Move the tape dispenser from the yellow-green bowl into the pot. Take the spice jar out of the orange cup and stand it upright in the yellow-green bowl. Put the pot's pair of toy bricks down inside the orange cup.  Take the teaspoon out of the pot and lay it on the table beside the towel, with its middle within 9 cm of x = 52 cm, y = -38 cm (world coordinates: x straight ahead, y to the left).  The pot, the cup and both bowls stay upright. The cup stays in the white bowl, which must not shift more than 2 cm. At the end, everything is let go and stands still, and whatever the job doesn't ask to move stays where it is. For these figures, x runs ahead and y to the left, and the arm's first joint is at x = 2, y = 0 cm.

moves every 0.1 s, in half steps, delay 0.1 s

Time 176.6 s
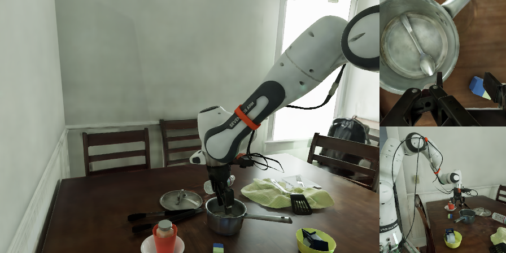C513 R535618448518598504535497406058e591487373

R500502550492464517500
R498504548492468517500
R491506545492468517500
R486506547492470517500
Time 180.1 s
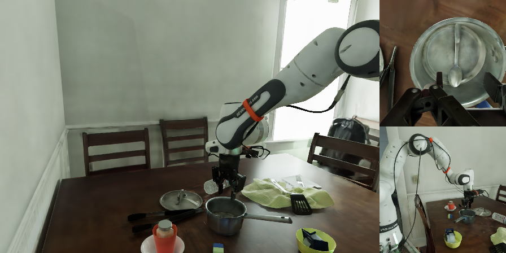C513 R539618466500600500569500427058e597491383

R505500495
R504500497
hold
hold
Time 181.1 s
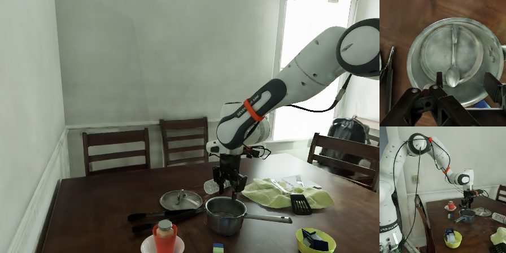C513 R540618465500600499569499427050e597491383

R495560507500496500469
R493582511502496500479
R490590515504498500488
R490592517
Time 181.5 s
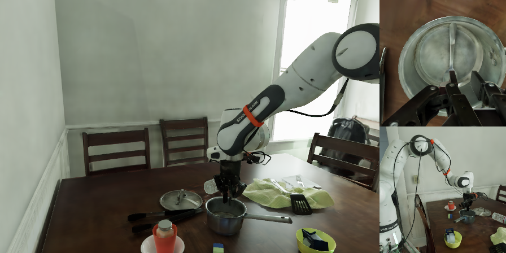C513 R540626464500600498569498427023e596494385

R490586517
R490562517504496498500
R488552517506496499500
R486544518506496499500
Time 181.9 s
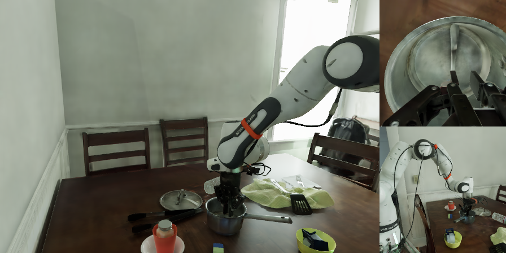C513 R541635464500600497569498428023e595498389

R485542520506496501500
R488542519506498499500
R488540519506498499500
R488540519506498499500
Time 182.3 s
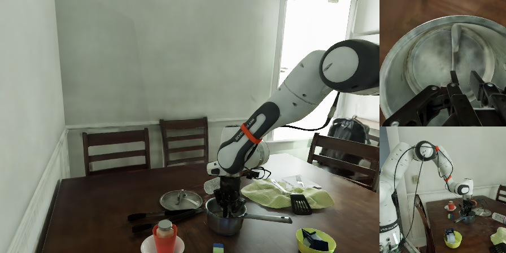C513 R541639464500600498569498428023e594499390

R488538519
R488538519
R488532519
R485528520
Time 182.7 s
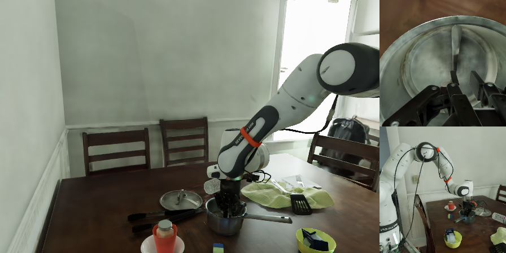C513 R541641463500600498569498428023e594501391

R485522520
R485520520
R485518520
R485518520
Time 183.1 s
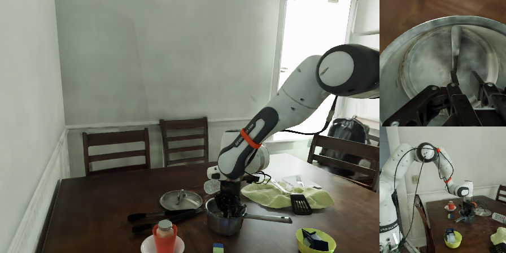C513 R541642464500600498570499428023e593501391

R486518516
R490514513
R495508507
R500502504
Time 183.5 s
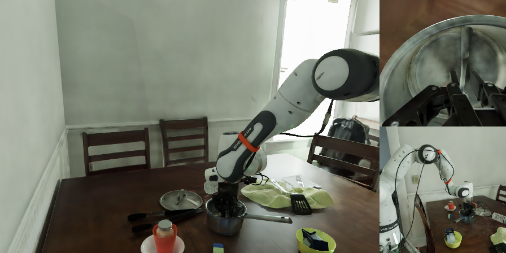C513 R539645466500600500570500429023e592503392

hold
R502494500
R502494498
R502496496
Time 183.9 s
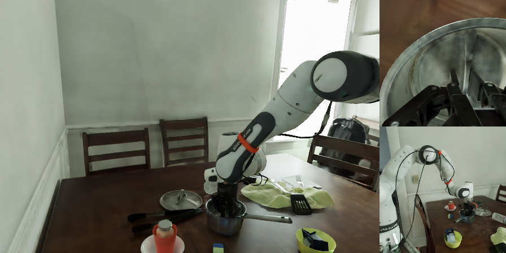C513 R539644467500600501570500428023e592504393

R502496496
R502496496
R502496496
R502496496
R502496496
R502496496
R502496496
R502496496
R503496494
R503498494
R503498494
R503500494
R503500494
R502500496
hold
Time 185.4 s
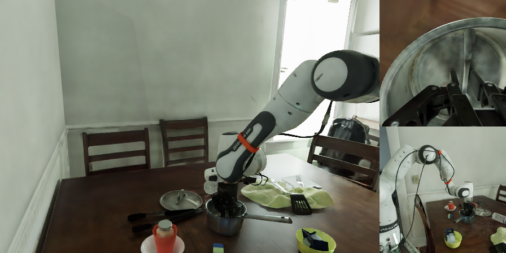C513 R539644466500600500570500428023e592504393

hold
hold
hold
R500500500498500500476
R500500500498500500476
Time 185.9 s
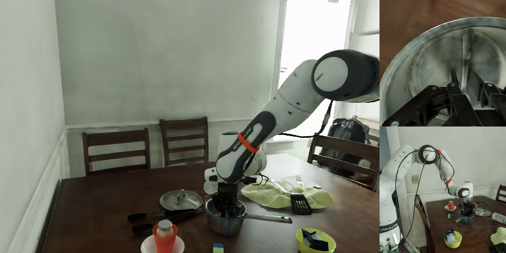C513 R539644466500600500570500428020e592504392

R500500500498500500479
R500498500500500500489
R498498500500500500493
R498498500500500500494
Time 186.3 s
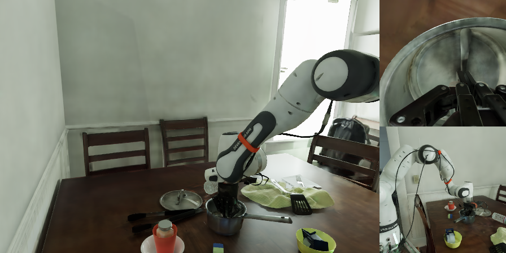C513 R539644466501600500570500428006e592503392

R498470502500500500494
R498440502
R498400502
R498368502
R504352500
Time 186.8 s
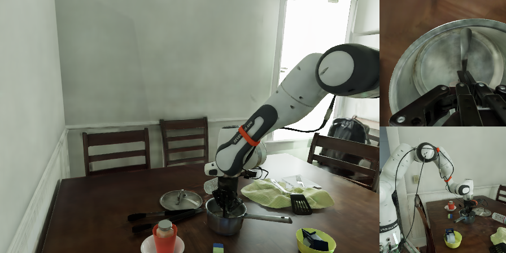C513 R539631467502600501570499428006e595497388

R512350499
R537390506500510504494
R561434513500520504494
R567474514498522504494
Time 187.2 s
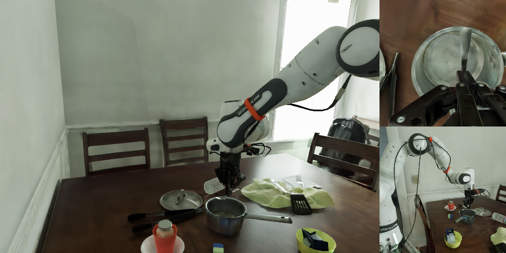C513 R543613469502600502567500426006e599490382

R576504519498526504494
R578516523498530504494
R577518529498532504494
R579516534500532504494
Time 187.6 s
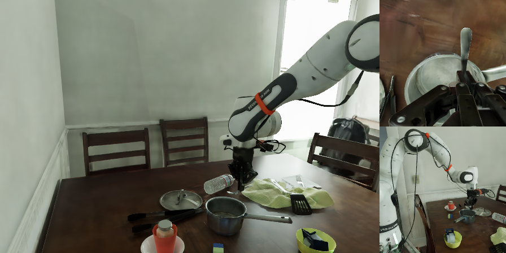C513 R556613473502600500556498417006e603488382

R578516538502532504494
R576516539502532504494
R574522539503534506494
R572528541503536506494
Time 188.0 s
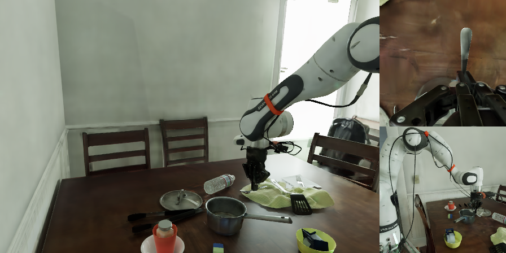C513 R570614477503600498542497409006e606488383

R567534542503534506494
R554556541503528504494
R542578539505522505494
R528588536505516505494
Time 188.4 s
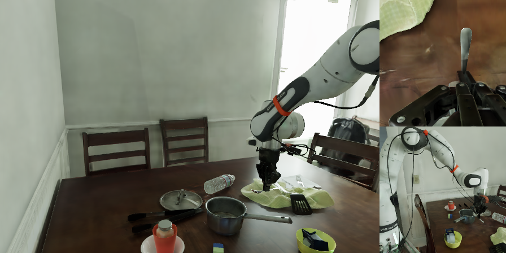C513 R582618481502600498529497404006e609490386

R510602531505510505494
R501602526505506505494
R493594525505504505494
R489582525505504505494
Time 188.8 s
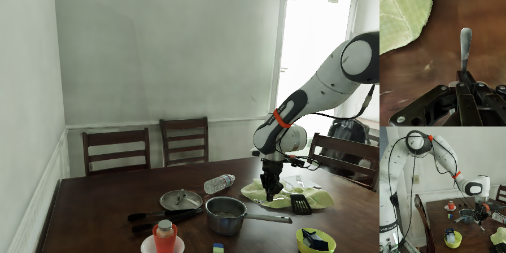C513 R585631481502600497526497403006e608494391

R489558527505504505494
R488548529505502505494
R488540531506502503494
R488540531506502503494
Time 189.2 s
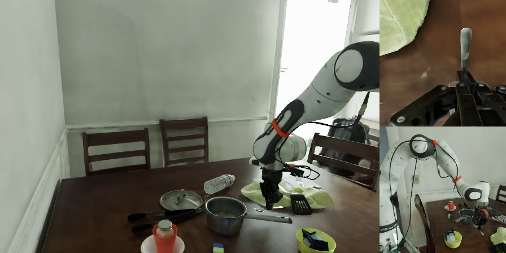C513 R585638481502600497525497403006e608498394

R488540531506502503494
R488540529506502503494
R488540529506502503494
R488538529506502503494
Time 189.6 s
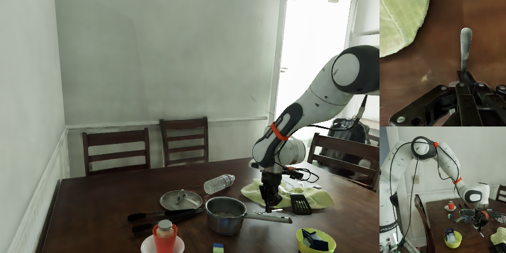C513 R585641481502600497525497403006e607500396

R488538529506502503494
R488532529506502503494
R488526529508502503494
R488522529508502503494
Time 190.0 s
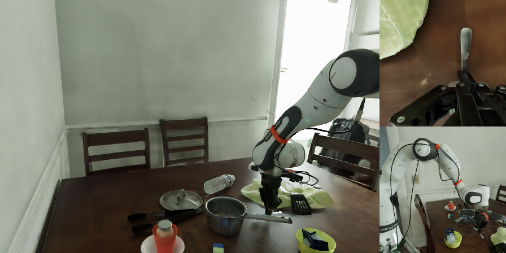C513 R585643481501600497525496403006e607501397

R491518527506502503494
R491518525506502503494
R491518525506502503494
R491516521
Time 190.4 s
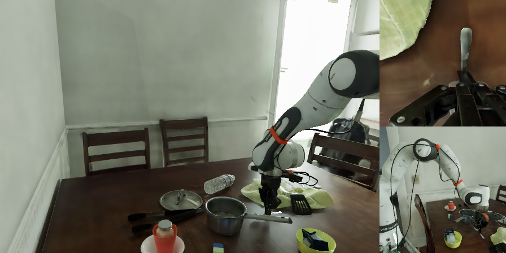C513 R584644483501600498525498403006e607502398

R494514515
R497508510
R498502504
hold
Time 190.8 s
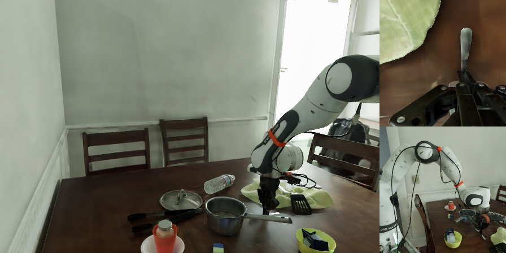C513 R583646485500600500524500403006e606504399

R500496498
R502496496
R502496496
R502496496
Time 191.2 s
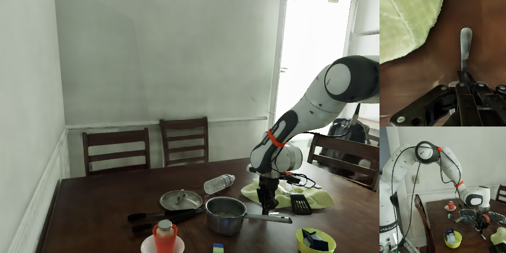C513 R583646485500600500524500403006e606504399

R502496496
R502496496
R500496496
R500496496
R500496496
R500496496
R500496496
R500496496
R500496496
R500498496
R502498496
R503500494
R503500494
R502500496
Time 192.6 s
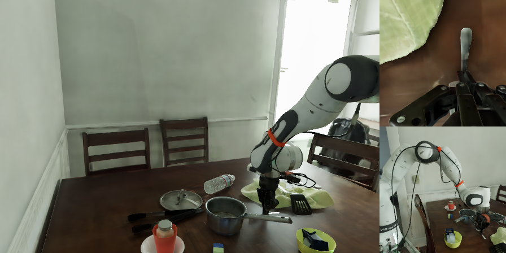C513 R583646485500600500525500403006e606504399

hold
hold
hold
R500500500500500500540
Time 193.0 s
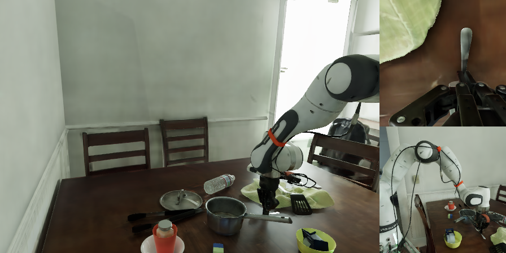C513 R583646484500600500524500403007e606504399

R500500500500500500540
R500500500500500500540
R500500500500500500540
R500470500500500500540
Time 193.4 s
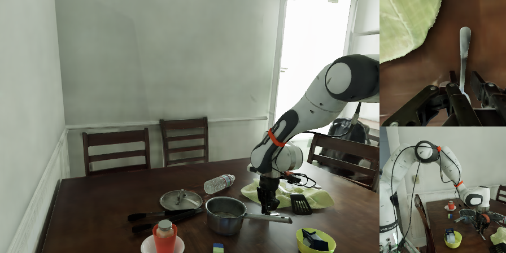C513 R583646484500600500525500403034e606503398

R500440500500500500537
R502400496500500500528
R505370491498500500519
R517366458498502500511
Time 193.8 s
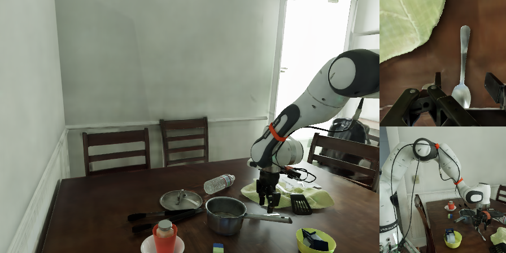C513 R583636486500600501525501403070e607498394

R529376427
R536414402
R539448390498504500500
R540472388
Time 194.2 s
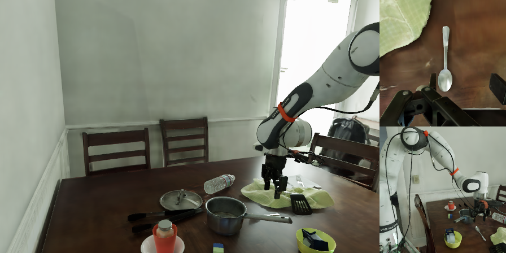C513 R587620476500600500524500403072e610487383

R539482394
R538484402502504500500
R535482408
R535480410504504502500
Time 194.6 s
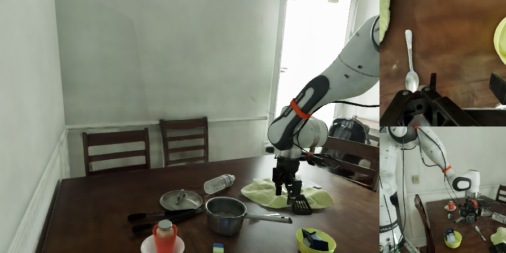C513 R593618460501600498522497402072e613479372

R535478412506504503500
R537476414506504501500
R536476416506504501500
R536474422506504501500
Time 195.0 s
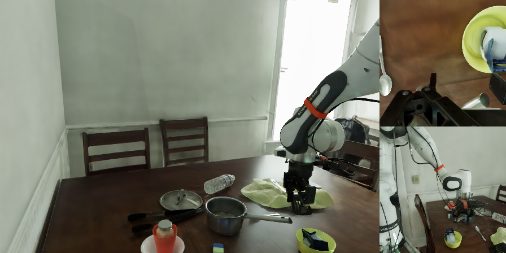C513 R599617444501600497520497402072e616474360

R530476433506504501500
R527478447508502501500
R518480470508502501500
R515482480508502503500
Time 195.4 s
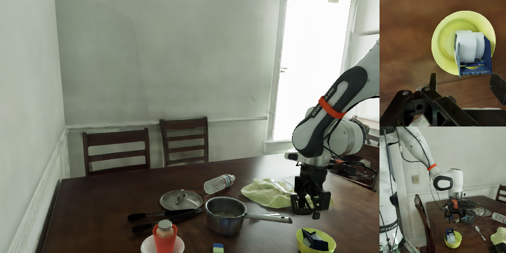C513 R602615434501600497519497402072e618471351

R512484487506502503500
R511486491506502501500
R511488493506500501500
R509488495506500501500
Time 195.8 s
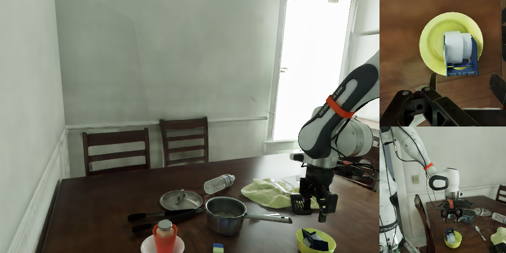C513 R604614431500600497518497402072e619470347

R510488497506500501500
R510486499506502501500
R510486501506502501500
R507486507506502501500
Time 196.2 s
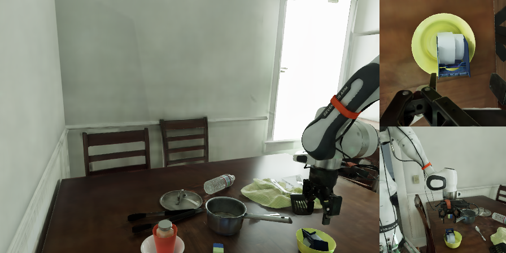C513 R605614428500600497518497402072e620470344

R505488511506500501500
R502490514506500501500
R502490518506500501500
R502490518506500501500
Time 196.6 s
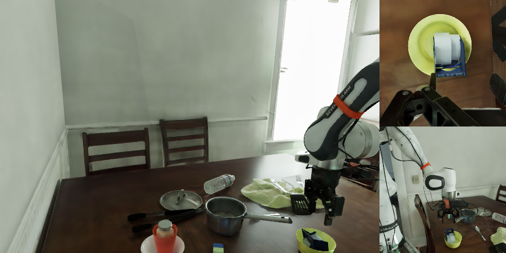C513 R605614426500600497518497402072e620470342

R502490520506500501500
R502492516
R503494512
R501496508
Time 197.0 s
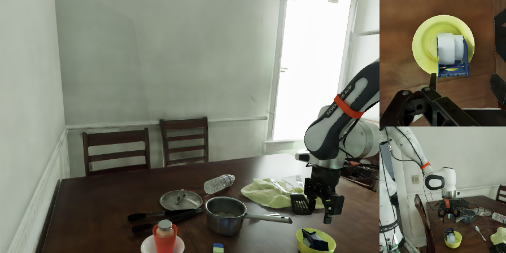C513 R605613428500600499518499402072e620470342

R499498506
R500500504
R500500504
hold
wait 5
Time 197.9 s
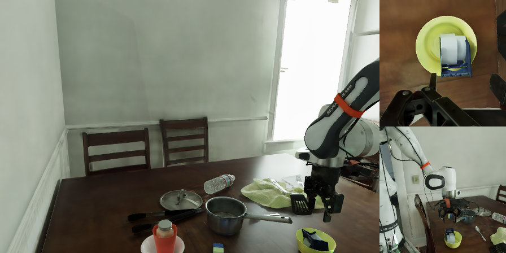C513 R605612429500600500518500402072e620470343

R504528502500496500500
R507552507500492500500
R509576509500490500500
R507588505498490500500
R506586503498492500500
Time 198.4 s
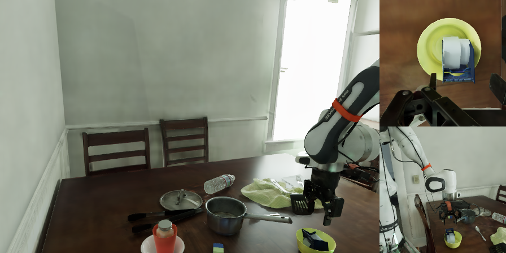C513 R607619430500600501522501403072e619471348

R502574502
R498550504
R496540503
R496532503
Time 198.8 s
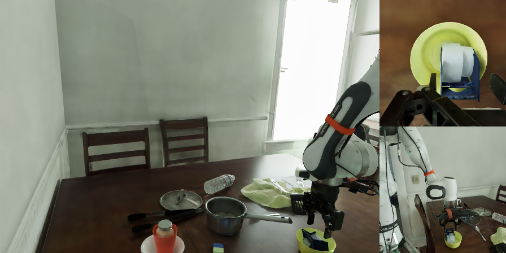C513 R608628430501600499525499403072e618473358

R496530502
R494528501
R494528499
R494526499
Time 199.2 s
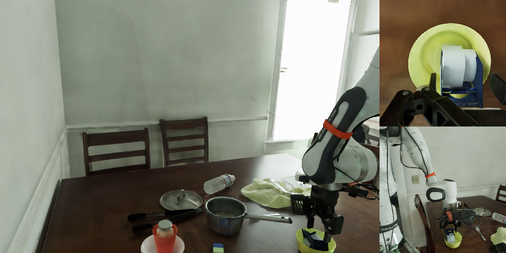C513 R608631430500600500525499403072e617474361

R494526499
R492524499
R492518501
R492512501
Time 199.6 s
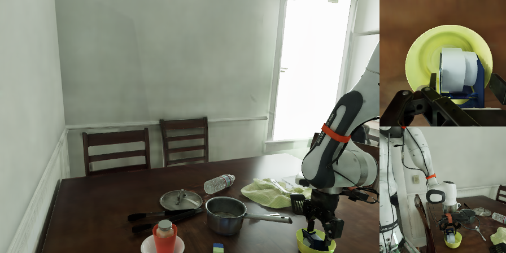C513 R608634429500600499525499403072e617475364

R490508501
R490506501
R490506501
R490506501
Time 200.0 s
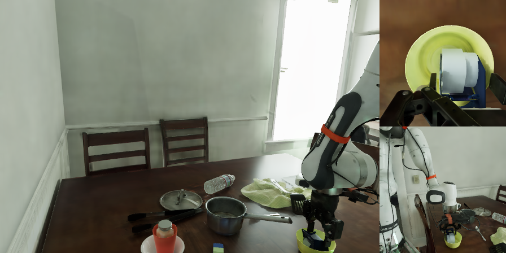C513 R608634429500600500524500403072e616475364

R492504499
R494502499
hold
hold
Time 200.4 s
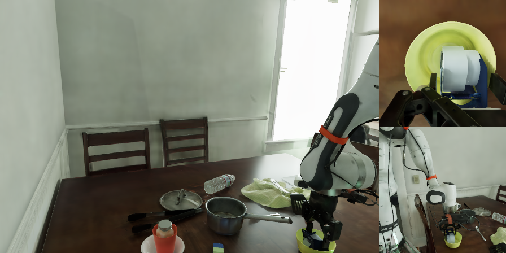C513 R607634429500600500524500403072e616476365

hold
hold
R500500500500500500460
R500500500500500500460
R500500500500500500460
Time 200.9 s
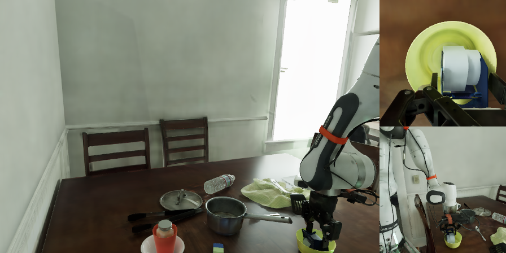C513 R607634429500600500524500403059e616476365

R500498500500500500460
R500498500500500500460
R500498498500500500460
R500468498500500500460
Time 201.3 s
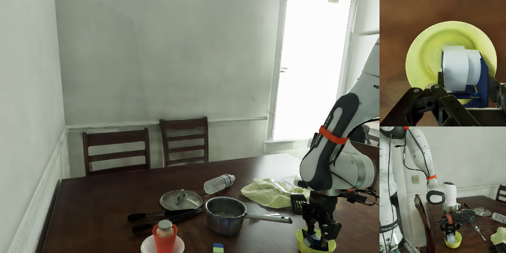C513 R607634429500600500524500403055e616475364

R500438498
R500394498
R503356492
R507330489
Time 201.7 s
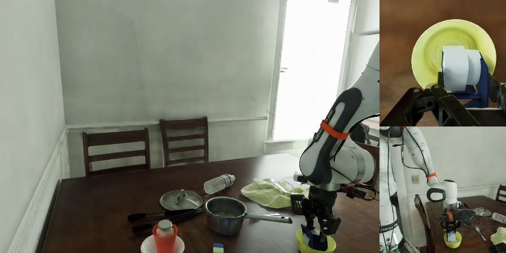C513 R606626431499600500525500403055e618473357

R512320485
R495332491500506496490
R476348501498510496490
R454402513499516494490
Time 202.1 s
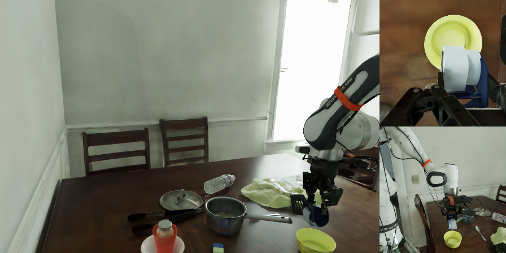C513 R602600433497600501524502403055e621470338

R437448523497518494490
R428486530495520493490
R451504522495516493490
R450512528493518493490
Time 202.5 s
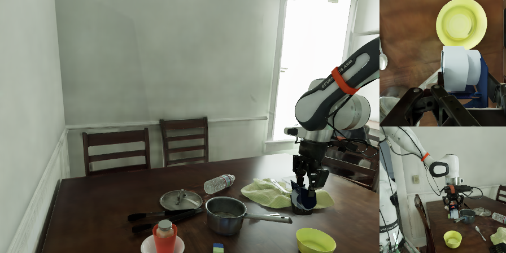C513 R592595436497600502518503402055e621469336

R447514536493520495490
R434512545495520495490
R449508536495516495490
R445510538495516495490
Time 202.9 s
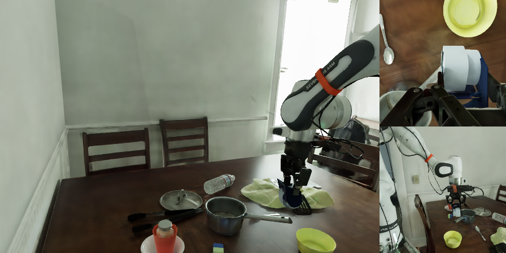C513 R582597442498600501510502401055e617470344

R441510541497520496490
R432510546497522496490
R449508536497516494490
R447510538495516493490
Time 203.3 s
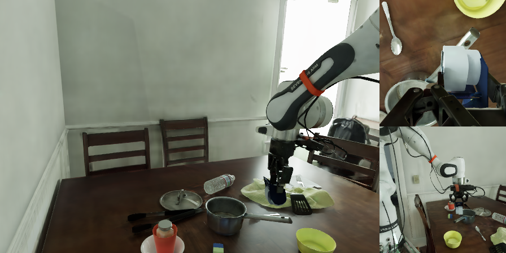C513 R572598446497600501504502400055e614472351

R445510542495518493490
R436508547497520492490
R455508539497516492490
R451510538497516492490
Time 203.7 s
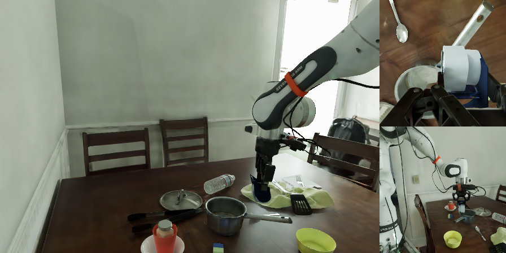C513 R562599452496600501497501400055e611474358

R449510542495518491490
R440510549495520491490
R455508541497516492490
R453512543497518492490
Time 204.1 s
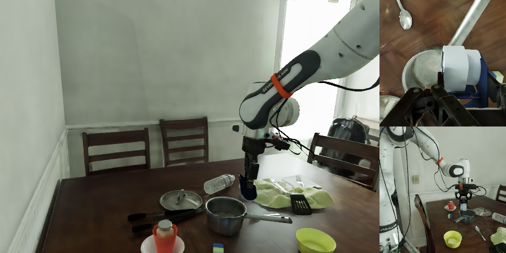C513 R551600457496600501489500401055e606478366

R457516541497518490490
R457516541497520490490
R459514539497518490490
R476512531497514490490
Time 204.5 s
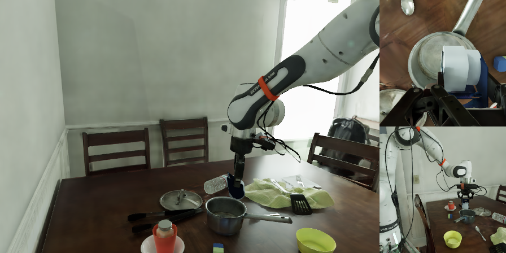C513 R543602461496600500483500402055e603481371

R489516527497510490490
R499520522499508490490
R504522519499506490490
R506522515499506490490
